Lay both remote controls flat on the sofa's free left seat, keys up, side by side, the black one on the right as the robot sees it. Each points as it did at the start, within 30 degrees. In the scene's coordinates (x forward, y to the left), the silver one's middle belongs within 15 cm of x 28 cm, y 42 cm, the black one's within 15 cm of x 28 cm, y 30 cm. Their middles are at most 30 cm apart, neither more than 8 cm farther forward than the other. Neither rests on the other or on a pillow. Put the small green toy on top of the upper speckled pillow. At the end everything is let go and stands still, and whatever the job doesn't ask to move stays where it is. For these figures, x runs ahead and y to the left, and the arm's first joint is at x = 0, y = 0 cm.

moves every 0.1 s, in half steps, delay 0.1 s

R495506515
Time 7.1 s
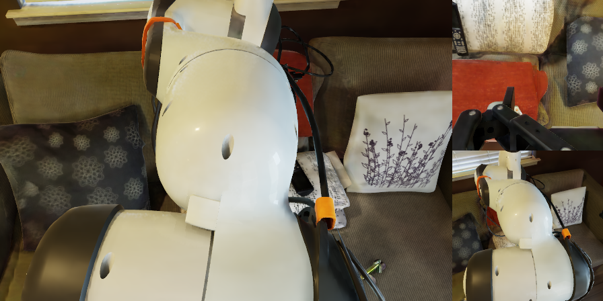C550 R495645409488597522404495472087e493567275

R492510532499498498500
R482522566500494496500
R476528588500492494500
R469538613500492494500
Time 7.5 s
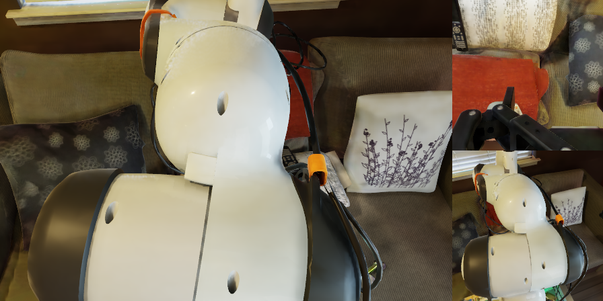C550 R492649420490597522405497469087e492565288

R466542627499492492500
R463544635499492492500
R465544634499490492500
R467542633499490492500
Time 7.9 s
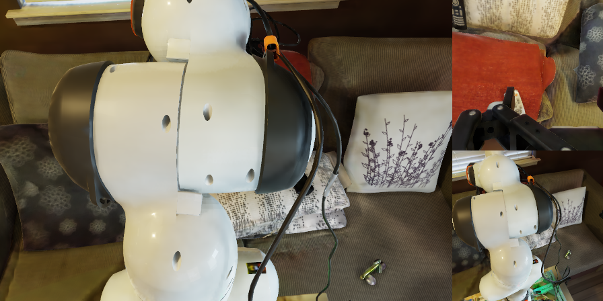C550 R486658442495598521407502464087e488563313

R466542631499490492500
R464550632498490490500
R467554629500488489500
R473560626500488489500
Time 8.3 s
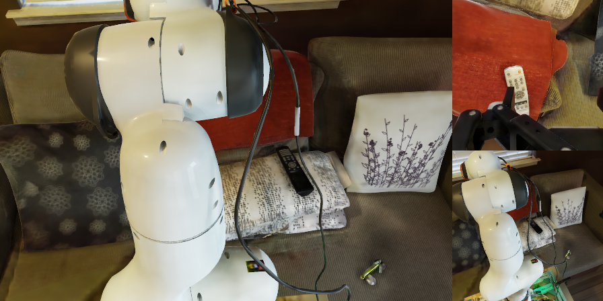C550 R479669469500598520410508457087e481572340

R473564622498488490500
R477572611498490490500
R479576606499492492500
R488572585500494494500
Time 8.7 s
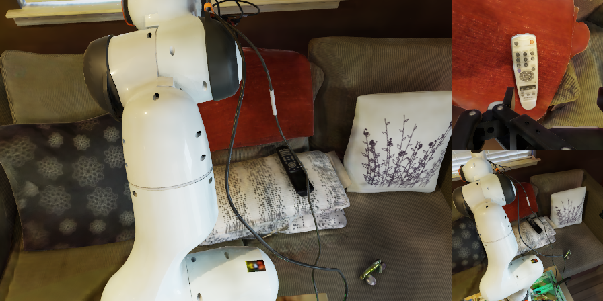C550 R473684493505598520415515450087e476590362

R492566568498494496500
R496554547498496496500
R497548534498496496500
R498532520
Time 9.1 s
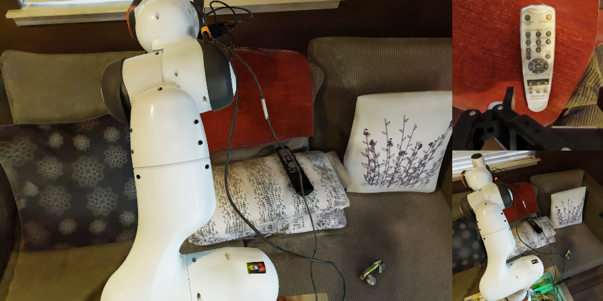C550 R472698505508598519417517447087e474607374

R500520515
R500504506
hold
hold
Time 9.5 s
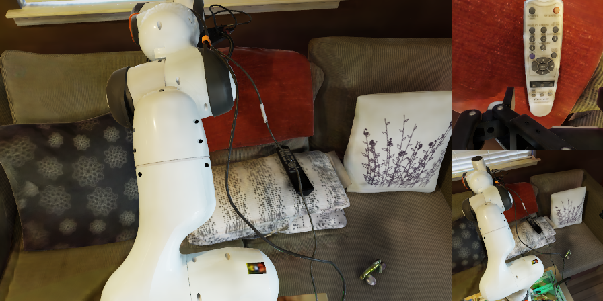C550 R472702507508598519417517446087e474613377

hold
hold
R506510500500498496500
R514522498501498491500
R522544500504500488500
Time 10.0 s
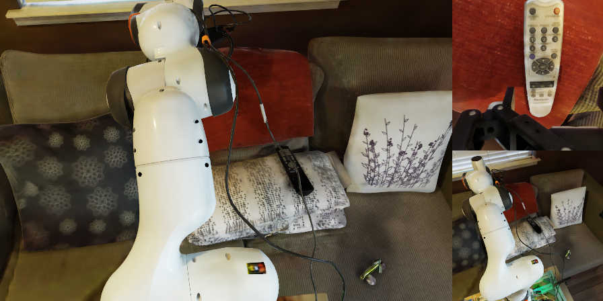C550 R473702507510598519418519445087e474613377

R525554503504502488500
R519552505503500492500
R513540510
R508524510
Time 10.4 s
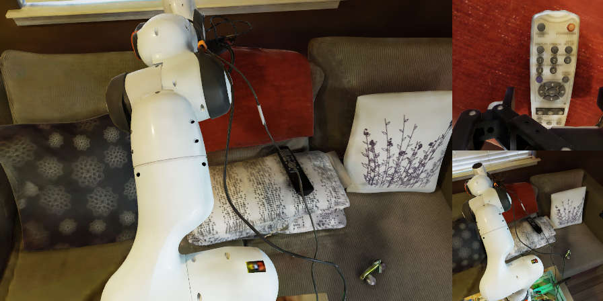C550 R477712507516597520420525446087e473617378

R505518507
R500510504500500500460
R497504503500500500460
R499502503500500500460
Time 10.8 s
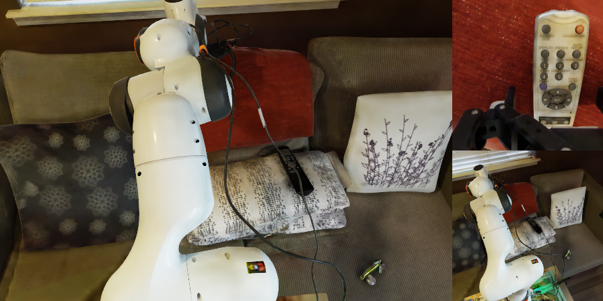C550 R478716508517597520420525446080e474619379

R501502502500500500460
R501502502500500500460
R501502502500500500460
R500500500500500500460
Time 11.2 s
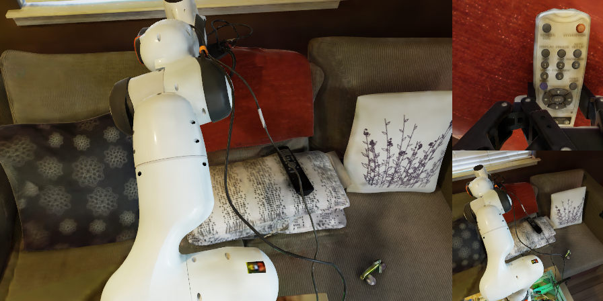C550 R478716508517597520420525446047e474620379

R500500500500500500460
R500500500500500500460
hold
R498486496
R498472490
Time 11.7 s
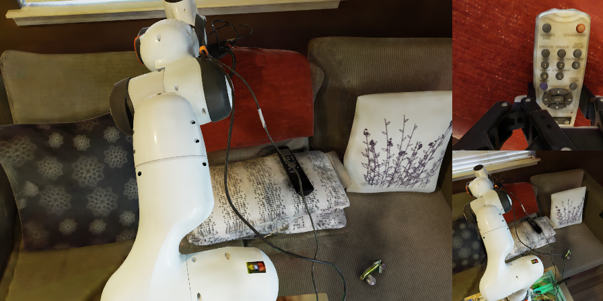C550 R478716508517597520420525446047e473619379

R490444472
R485428454
R464454420498500501490
R447492394496502502490
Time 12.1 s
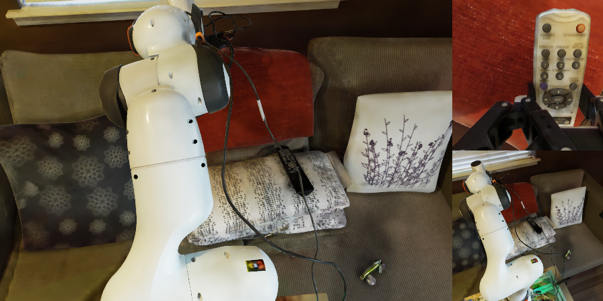C550 R475705502516597520420524445047e472608374

R439544387494500500490
R440562399496500500490
R445570406496500502490
R445568404496500502490
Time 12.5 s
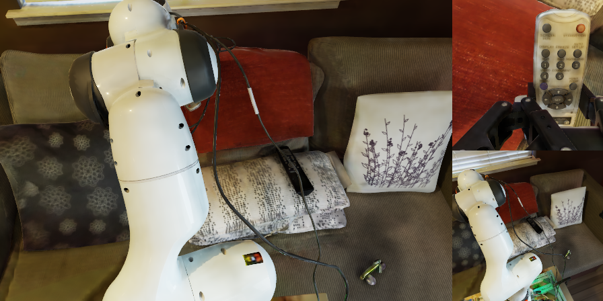C550 R462713481515598515419521445047e467596366

R440564399494500502490
R439564400494500502490
R439568402496500502490
R440568404496500502490
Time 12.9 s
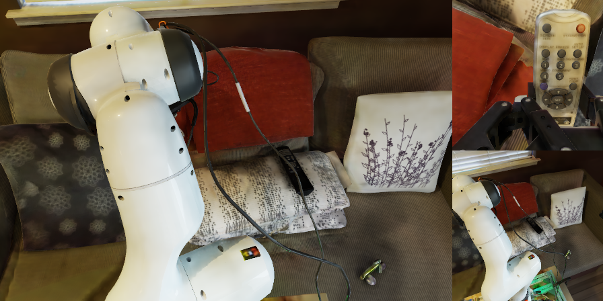C550 R449728461513599511419517444047e461593361

R440566404496500502490
R440568404494500502490
R441570406494500502490
R439570406495500504490
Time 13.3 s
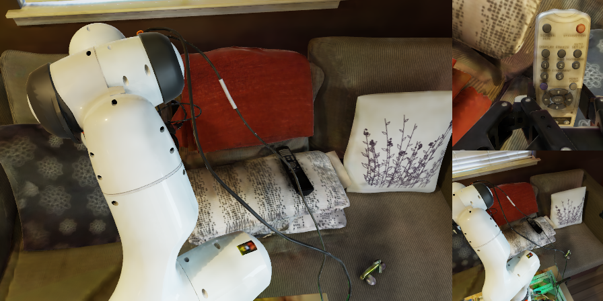C550 R437742440512599506419513443047e455594359

R439568406495500504490
R437568403494500502490
R438568404494500502490
R436568405496500502490
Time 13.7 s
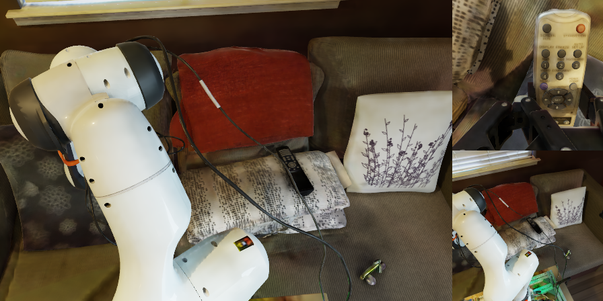C550 R424757420510599502419509443047e447599359

R439570406495500504490
R440572408494500502490
R437576412494500502490
R437578416494500502490
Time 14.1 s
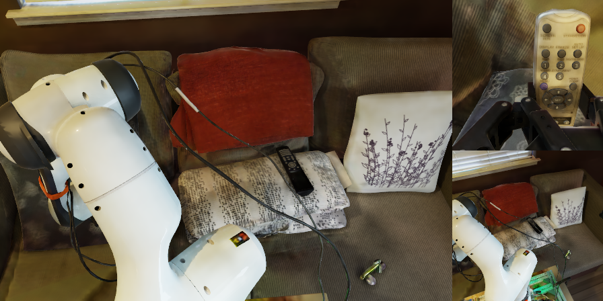C550 R412772401509600498419506442047e437608357

R431582418
R435584423497502503490
R438582435
R440580440
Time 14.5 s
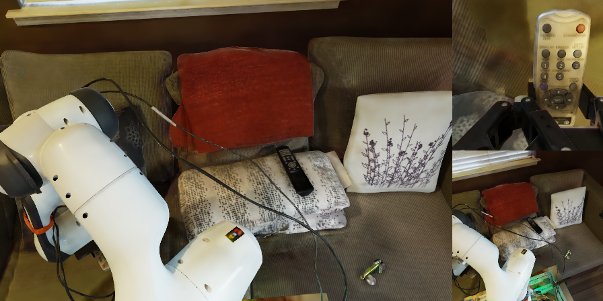C550 R399789384507600495418503443047e427622355

R449570456
R454564458
R465550469
R471540477
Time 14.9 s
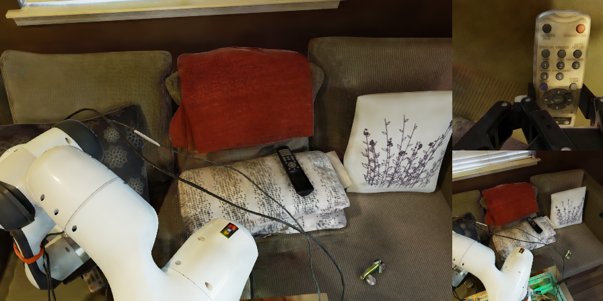C550 R389804374507600495418503443047e419636350

R479526487
R485518491
R493506494
R497500497
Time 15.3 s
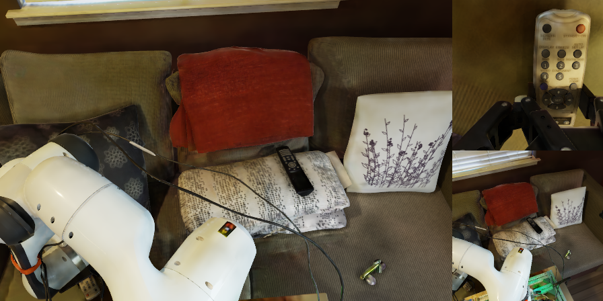C550 R385809371507600495418503443047e417642347

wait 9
R502506499
R500512500
R500516500
R496518502
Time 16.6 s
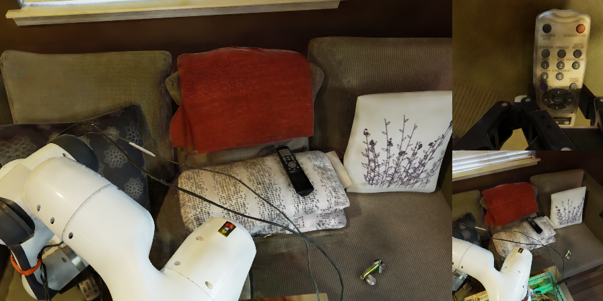C550 R386810371507600495418503443047e417642347

R498518501
R498516501
R499516503
R497516503
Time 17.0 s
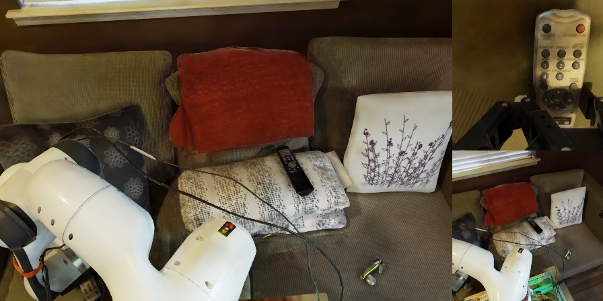C550 R385812371507600495418503443047e417645347

R500500500
hold
hold
hold
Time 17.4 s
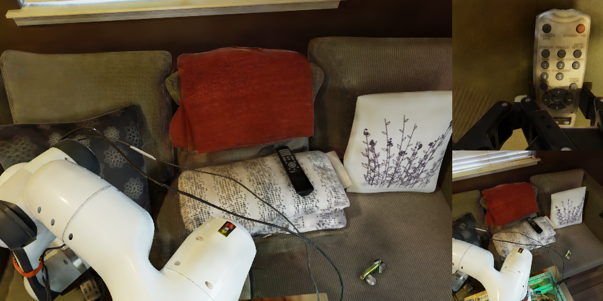C550 R385812371507600495418503443047e417645347

hold
R500500500500500500540
R500500500500500500540
R500500500500500500540
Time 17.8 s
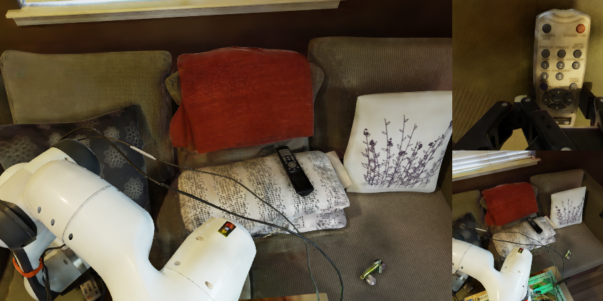C550 R385812371507600495418503443050e417645347

R500500500500500500533
R501484502500500500524
R503468503500500500515
R512434508500500500507
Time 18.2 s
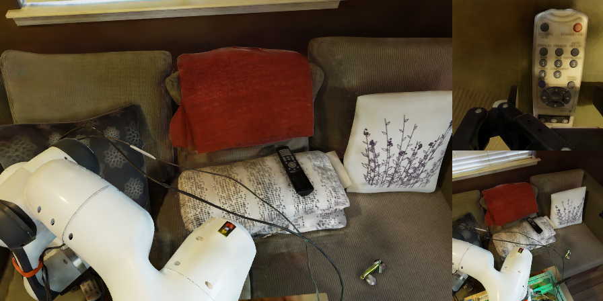C550 R385811371507600495418502443084e417642347

R522412510
R551396524500508500500
R576394536500516500500
R597402546500518500500
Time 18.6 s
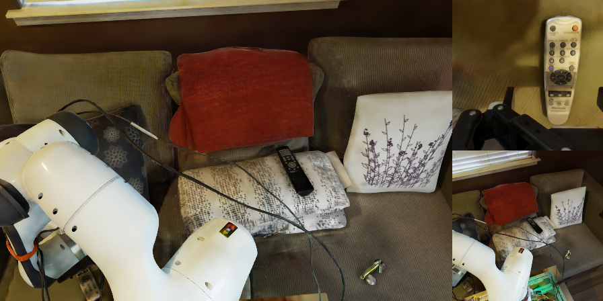C550 R394790376507600495415503448087e423623350

R599406545500518500500
R599414545500518500500
R601418544501518502500
R608428546501518502500
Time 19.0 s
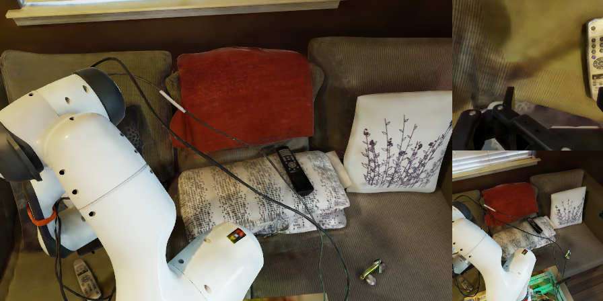C550 R412774385506600495409503459087e435606354

R613434548503518501500
R616446549502520499500
R618452548500520500500
R622462549501520502500
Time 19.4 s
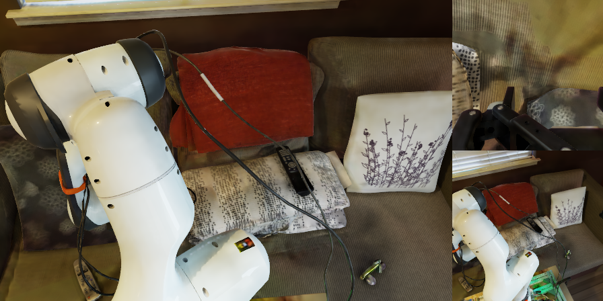C550 R436761395505600495404504473087e451594357

R626466551501520502500
R628474546501518502500
R626480543500518500500
R633486533500518500500
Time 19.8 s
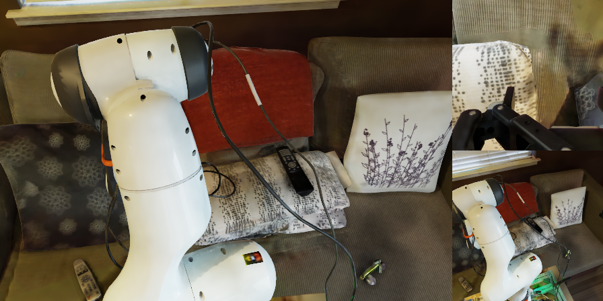C550 R463754405503600496401503489087e468589360

R636490523500516500500
R634494513501514502500
R638496507501514502500
R636502497501518502500
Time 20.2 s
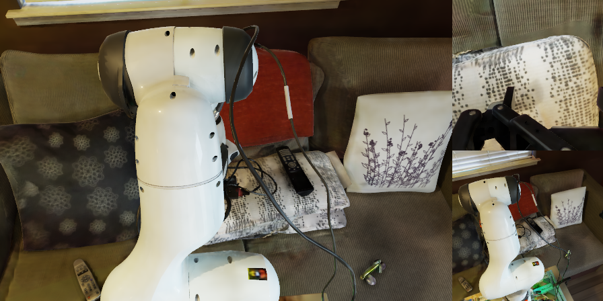C550 R491752409503600496400503501087e483587361

R634504494501522502500
R634510487501524502500
R633512486503522501500
R632514479503520501500
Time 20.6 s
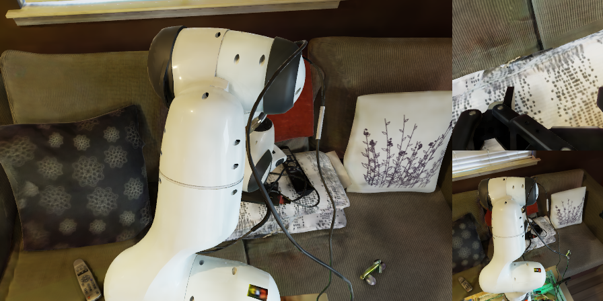C550 R520753406502600496402503518087e499588361

R631516477503520501500
R633518475501520502500
R632518473501518502500
R631518471501518502500
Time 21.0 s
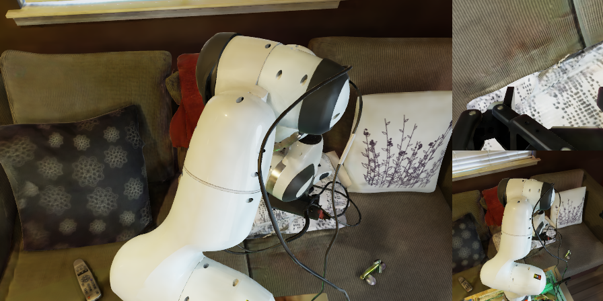C550 R548755400502600497406502533087e515592358

R634518468503520501500
R632522469501520502500
R633526470501518502500
R629538472501518502500
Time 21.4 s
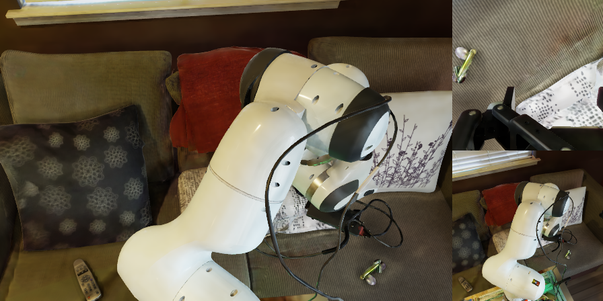C550 R580759392501600498413502549087e531600354

R627548473503520501500
R618568472503518501500
R614580476501514502500
R596592481501506502500
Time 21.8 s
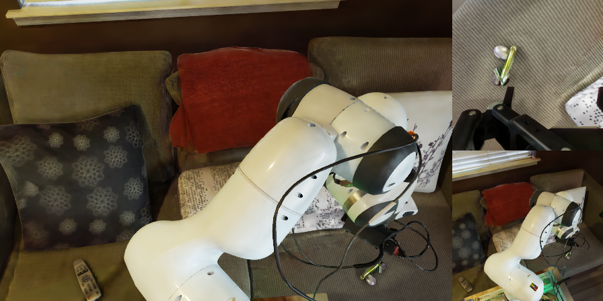C550 R602769386500600499419501559087e542613351

R585596486
R563590489
R552584494
R536568498
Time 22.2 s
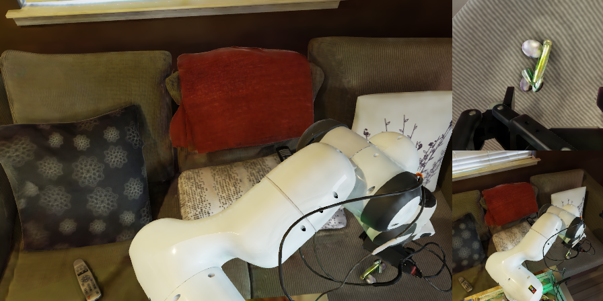C550 R617788382500600499420501560087e551633349

R530558498
R519540499
R513526499
R506510500
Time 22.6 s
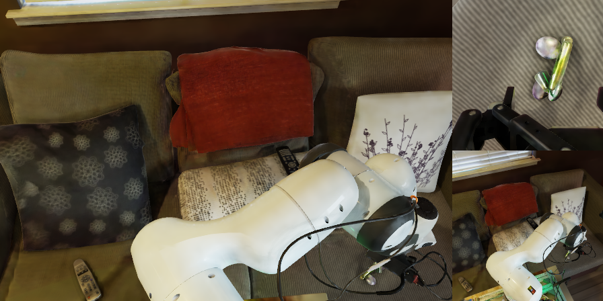C550 R622799381500600499420500560087e553646347

hold
hold
hold
hold
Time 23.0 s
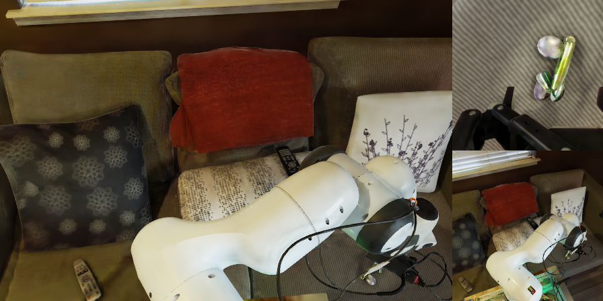C550 R622799381500600499420500560087e554647347

hold
hold
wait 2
R499506503500508500500
R500512504500514500500
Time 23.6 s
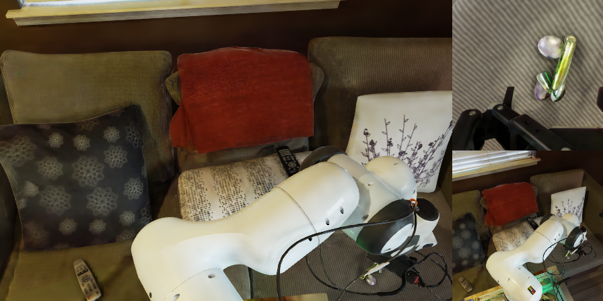C550 R622799381500600500421500561087e553648347

R499526507500526500500
R501532508500536500500
R502544506499524498500
R502550506497510499500
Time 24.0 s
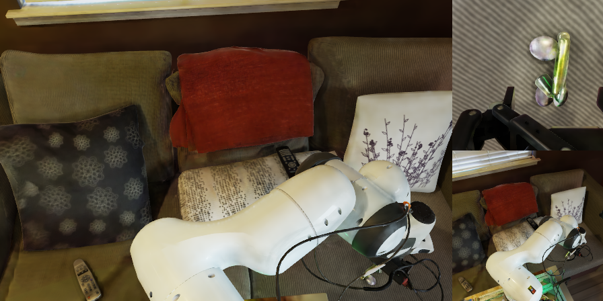C550 R622805382499600500434499575087e552654348

R503548501
R504538500
R505522502
R503516501
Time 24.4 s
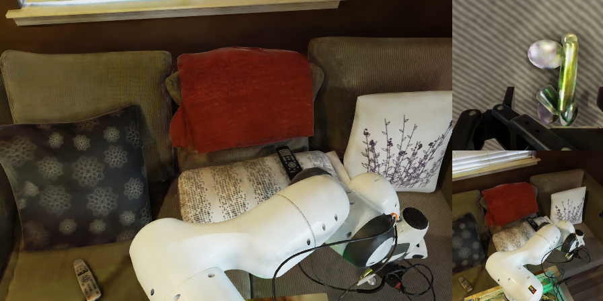C550 R622814383499600499436500577087e551664347

R503508501500500500460
R502504499500500500460
R502500499500500500460
R500500500500500500460
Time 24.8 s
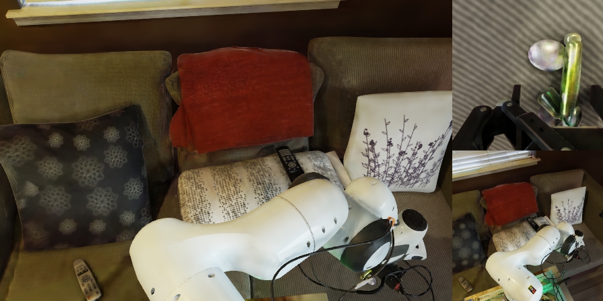C550 R622816383499600500436500577070e550666347

R500500500499500498460
R500500500499500498460
R500500500500500500460
R499500498500500500461
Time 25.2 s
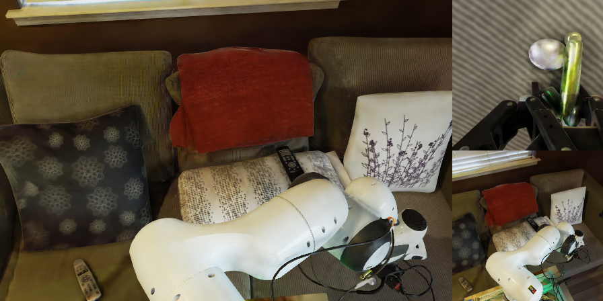C550 R622816383500600500436500577039e550666347

R499500498500500500461
R498500501500500500461
R496484502500498500490
R494468502500494500490
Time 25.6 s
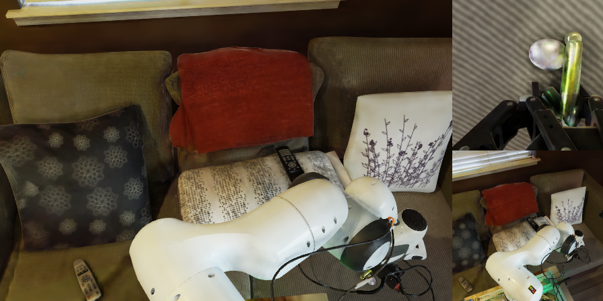C550 R622815383500600499436500576038e550665347

R493432505500488500490
R490410508500484500490
R484382509500478500490
R480368509500474500490
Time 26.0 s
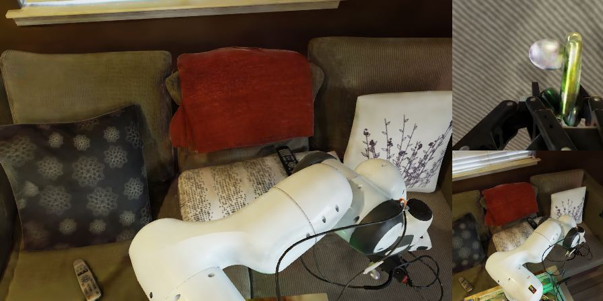C550 R621801384500600499428500570038e551650349

R472360512500474500490
R467362514500472500490
R448374526500470500490
R437382535500468500490
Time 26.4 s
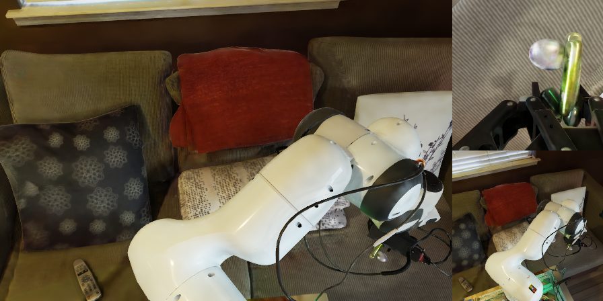C550 R616773387500600500416500554038e548622350

R420400547500466500490
R409414553498466501490
R396440561500468500490
R392454567500470500490
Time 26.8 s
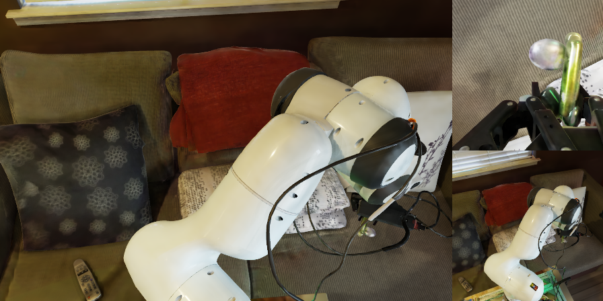C550 R599754398500600499405500531038e537603350

R386476569500472500490
R389486571500474500490
R387496571500474500490
R388498573501474497490
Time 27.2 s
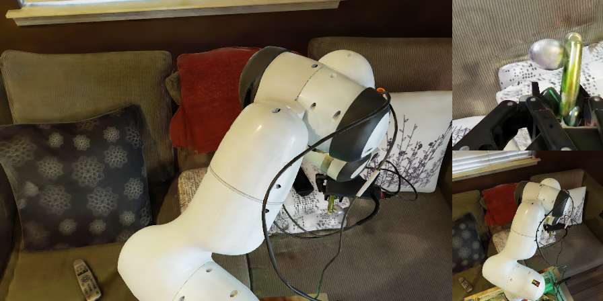C550 R575749413499600499401499510038e526597355

R389498572501476497490
R389498572500476500490
R389504571500474500490
R392514573500472500490
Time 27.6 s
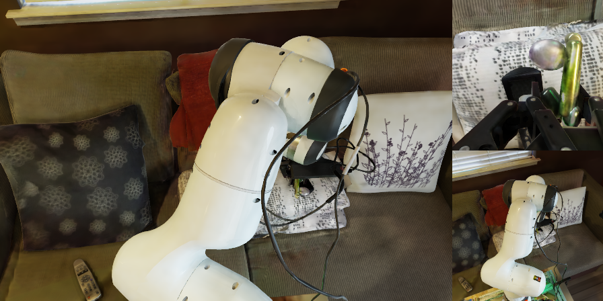C550 R550749428500600500400500491038e516597361

R400536568499478498490
R410550564500484500490
R435556551500490500490
R449556543
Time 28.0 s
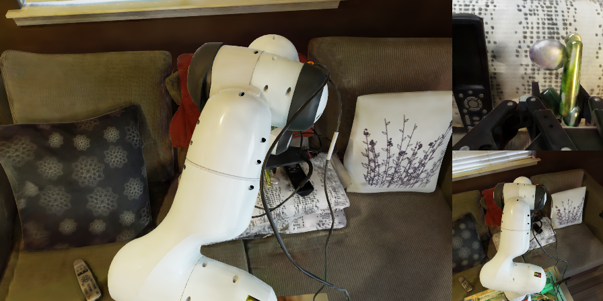C550 R529757441500600499403499476038e509603369

R467552531
R473548524
R487532516
R494520511
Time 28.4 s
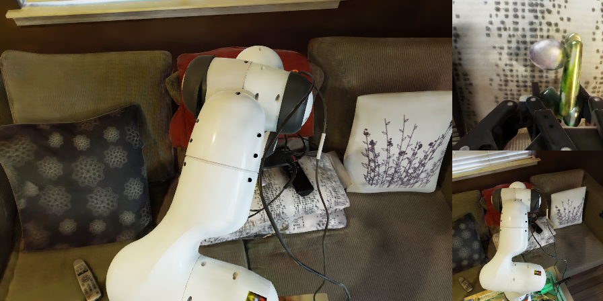C550 R521767446499600499403499475038e506612375

R500506506
R500502504
R502500506
R502500506
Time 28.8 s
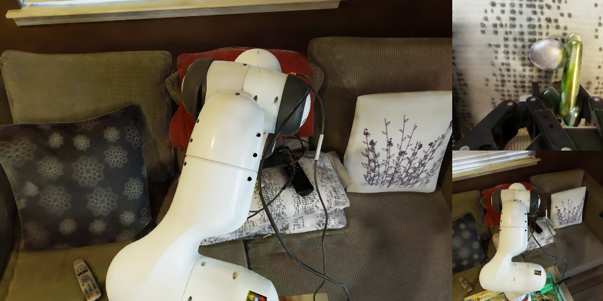C550 R521769446499600499403499475038e505614376

R502500504
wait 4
R500506500
R500512500
R501514502
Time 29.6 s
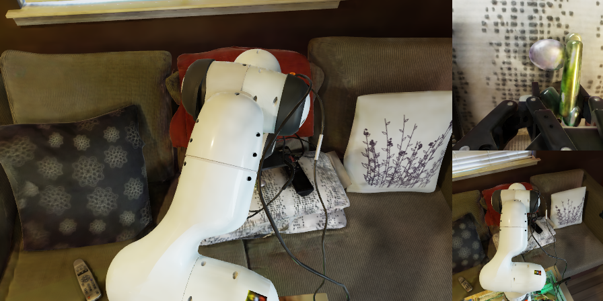C550 R521769447500600499403499475038e505615376

R501514502
R501512502
R500512500
R500514500
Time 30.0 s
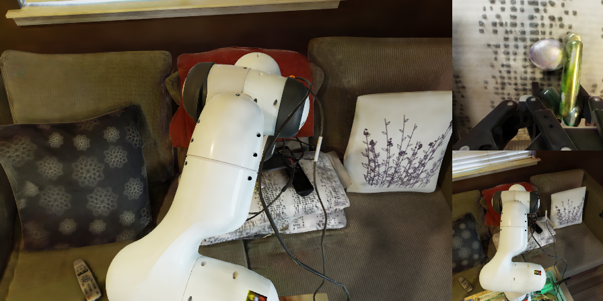C550 R521772447500600499403499475038e506617377

R500500500
R500500500
R499498498
hold
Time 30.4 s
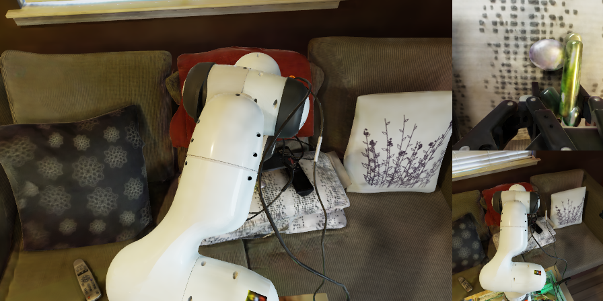C550 R521772447500600499403500475038e506617377

hold
R499500498500500500540
R499500498500500500540
R499500498500500500540
